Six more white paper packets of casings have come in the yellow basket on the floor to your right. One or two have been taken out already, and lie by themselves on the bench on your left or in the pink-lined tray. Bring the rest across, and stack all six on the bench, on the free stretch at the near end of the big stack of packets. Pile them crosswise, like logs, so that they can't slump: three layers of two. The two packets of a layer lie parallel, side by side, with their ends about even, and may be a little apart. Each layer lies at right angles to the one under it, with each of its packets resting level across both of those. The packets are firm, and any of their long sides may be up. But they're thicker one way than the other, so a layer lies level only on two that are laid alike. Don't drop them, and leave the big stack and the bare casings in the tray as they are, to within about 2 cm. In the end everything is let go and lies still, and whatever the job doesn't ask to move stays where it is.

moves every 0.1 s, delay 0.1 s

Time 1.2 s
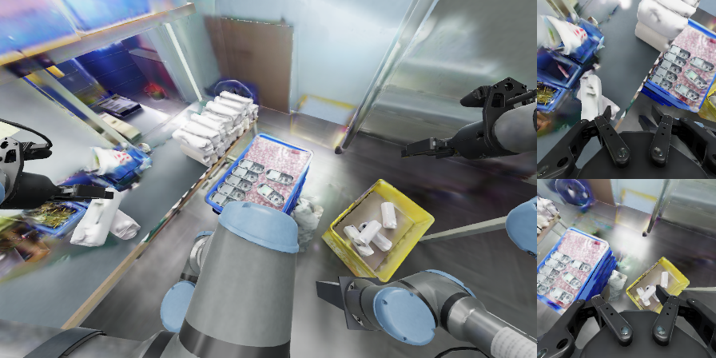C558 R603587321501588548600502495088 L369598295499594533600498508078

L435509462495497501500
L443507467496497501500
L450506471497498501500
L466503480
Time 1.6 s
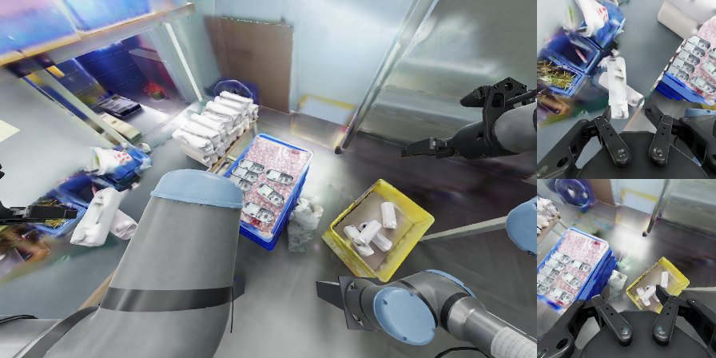C558 R603587321501588548600502495088 L345602281497596527599499512078

L475502486498499500500
L489501494
L495500497
hold
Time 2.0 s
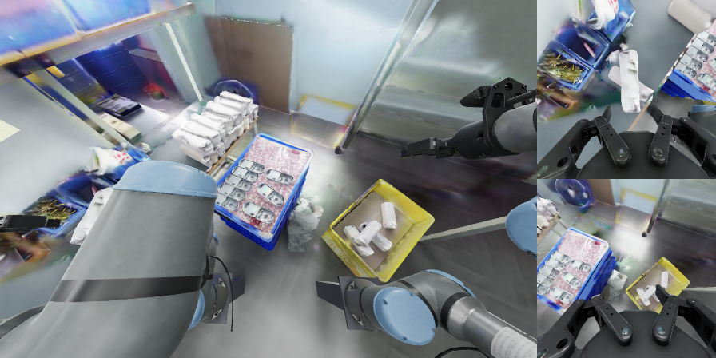C558 R603587321501588548600502495088 L339602277498597526599499513078

hold
L499505504
L499511509
L497523520500498500500
L497532527500497500500
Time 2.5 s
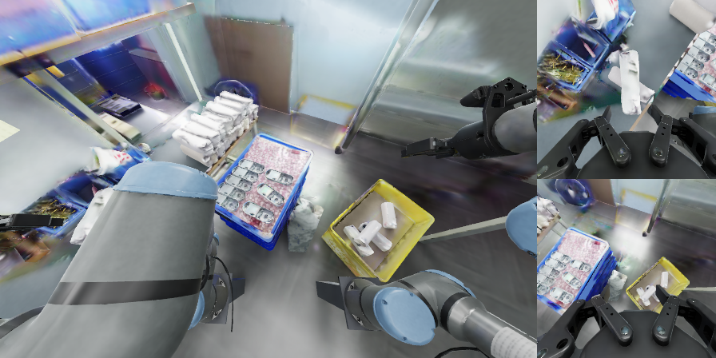C558 R603587321501588548600502495088 L339606280497597526599500513078

L496540529500497500500
L497542526
L497544519
L498543515
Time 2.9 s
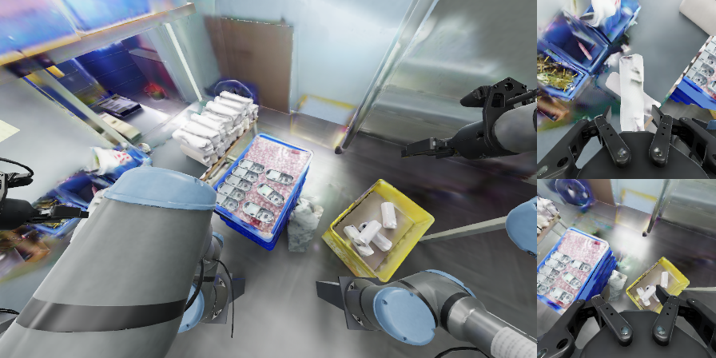C558 R603587321501588548600502495088 L338618289496597526599500516078

L498537510
L499531509
L499523506
L499520505
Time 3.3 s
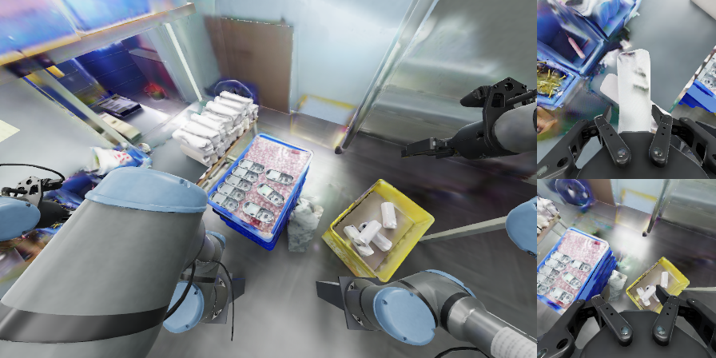C558 R603587321501588548600502495088 L337631293496597525599500516078

L499511503500499500460
L500505502500499500460
L501500501500500500460
L500500501500500500460
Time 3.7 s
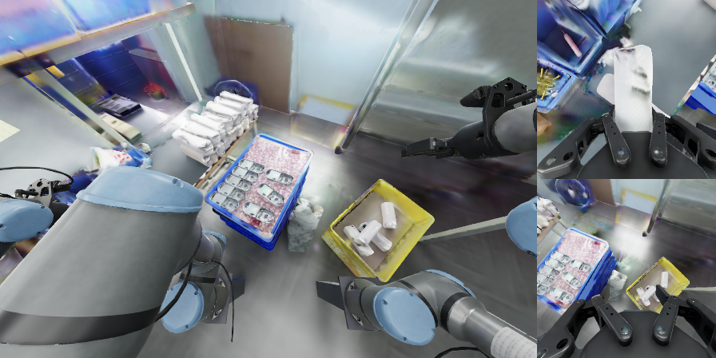C558 R603587321501588548600502495088 L337635294496597525599500517052

L500500500500500500460
L500500500500500500460
L500500500500500500460
L500500500500500500460
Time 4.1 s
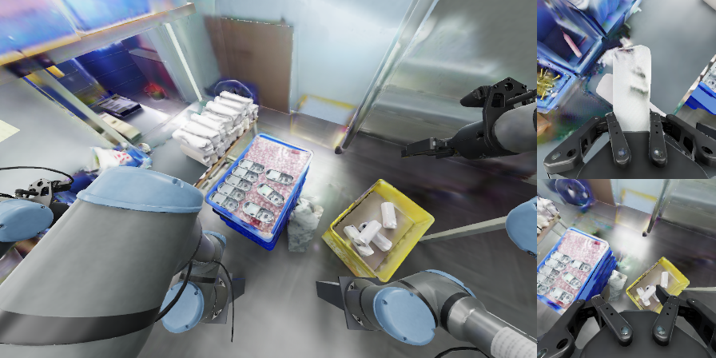C558 R603587321501588548600502495088 L337635294496597525599500516050

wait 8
L500493500
L500486500
L502470504
L505460509
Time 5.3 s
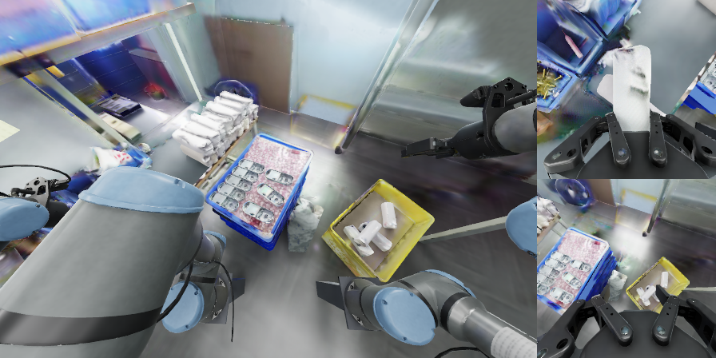C558 R603587321501588548600502495088 L337632294496597525599499517050

L517470529500490501490
L528488545500480500490
L537507559500473500490
L537513559500475500490
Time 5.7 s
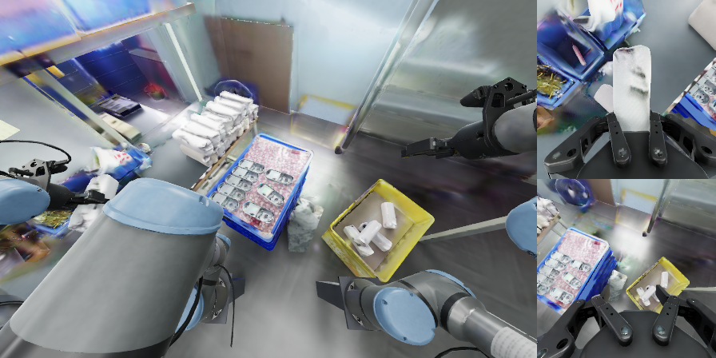C558 R603587321501588548600502495088 L345624307491597524593499536049

L537517560500476501490
L537518560500476500490
L537518560500476500490
L537519560500476500490
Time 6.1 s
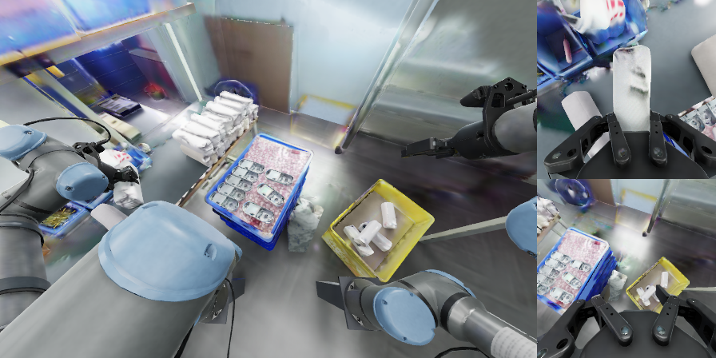C558 R603587321501588548600502495088 L359630329484597520578500562049

L536517560500476500490
L536516559500476500490
L531514552500479500490
L527512544500483501490
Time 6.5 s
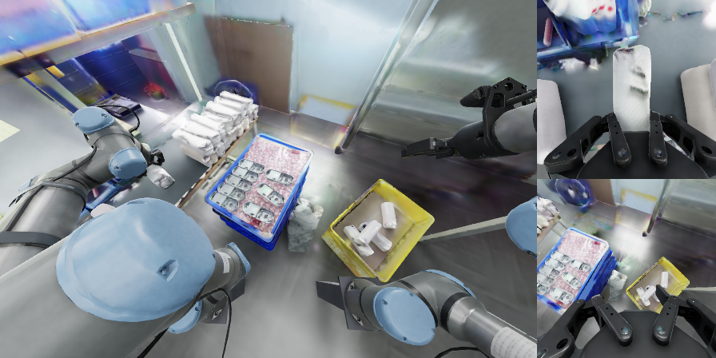C558 R603587321501588548600502495088 L372637349479597514557500582049

L518508531500488500490
L513505522500492500490
L505502510500496500490
L503501504
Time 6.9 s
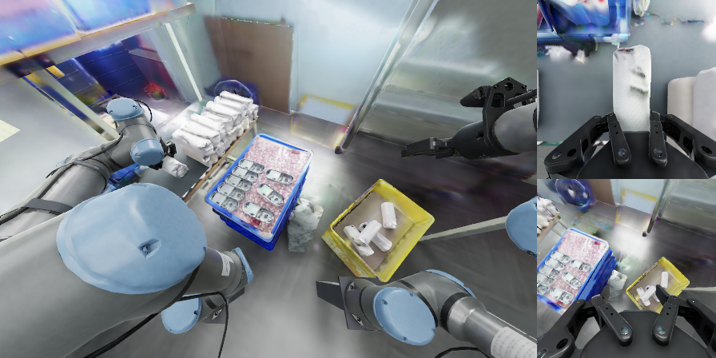C558 R603587321501588548600502495088 L377639358477597511546500589049

hold
hold
L500507500
L500513500
L500523500
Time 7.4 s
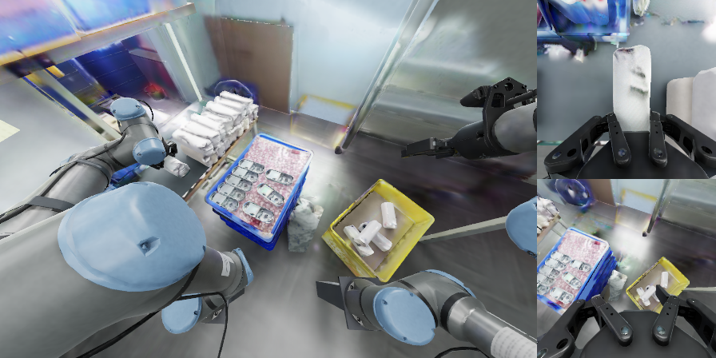C558 R603587321501588548600502495088 L377641358477597512546500589049

L500528501
L500526500
L500520500
L500515500
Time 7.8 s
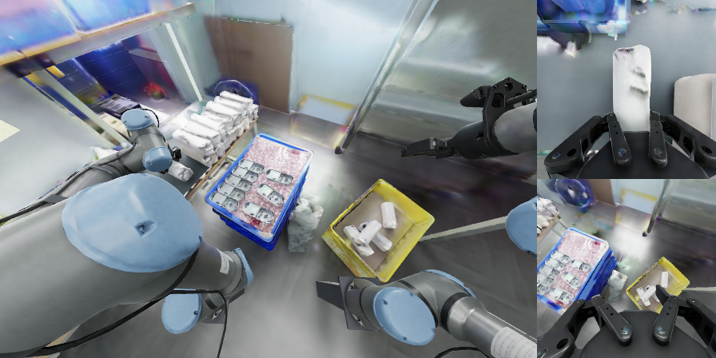C558 R603587321501588548600502495088 L377649358477597512546500589049

L500514500
L500509500500500500514
L500504500500500500511
L500501500500500500511
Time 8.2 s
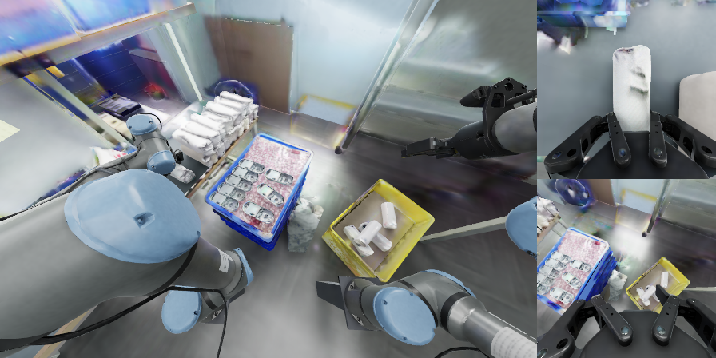C558 R603587321501588548600502495088 L377652358477597512546500589054

L500501500500500500506
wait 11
L502492499
L504484498
L508465496
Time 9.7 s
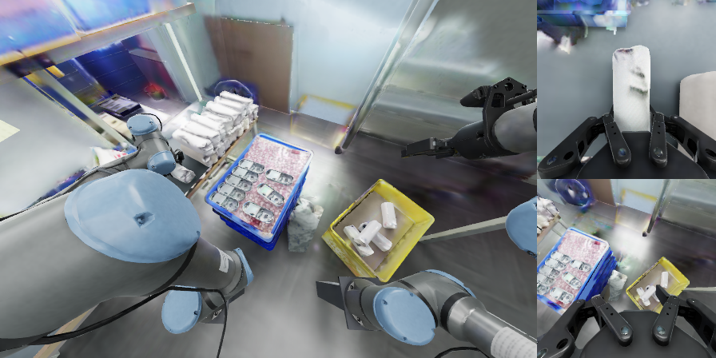C558 R603587321501588548600502495088 L378651358477597511546501589060

L511452495
L509438484501500500522
L506435473500500500522
L490450452500500500521
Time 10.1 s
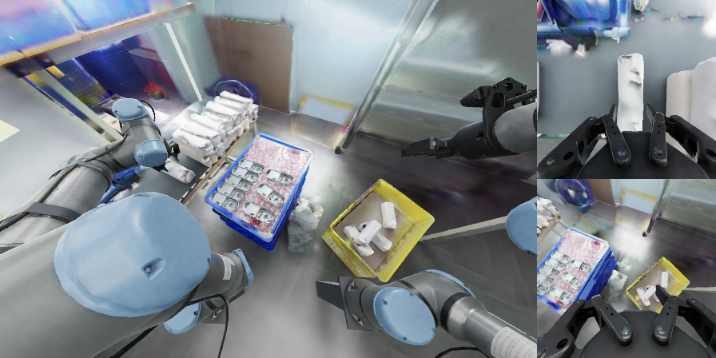C558 R603587321501588548600502495088 L381632352477597511546500589073

L479469439500500501508
L469487428
L469490428
L468492428
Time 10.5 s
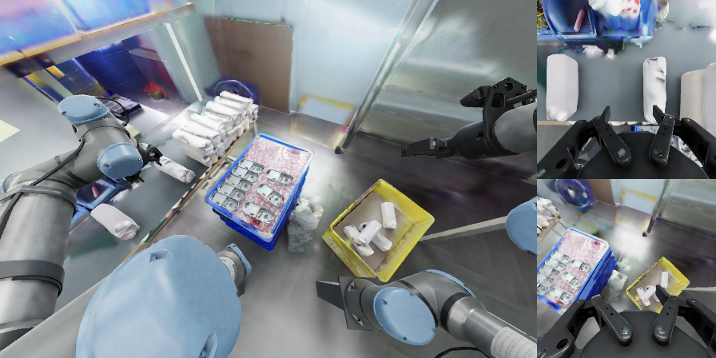C558 R603587321501588548600502495088 L373624332476597511546501589082

L469492429
L469492429501501499500
L469492429
L472493436
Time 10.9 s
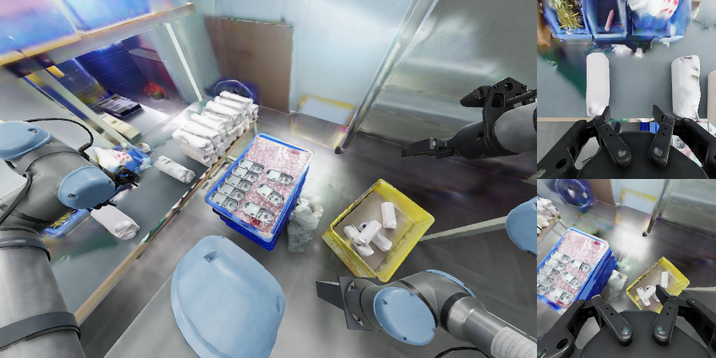C558 R603587321501588548600502495088 L360621304477597512547500588082

L476494444
L483496462
L488497473
L495499489
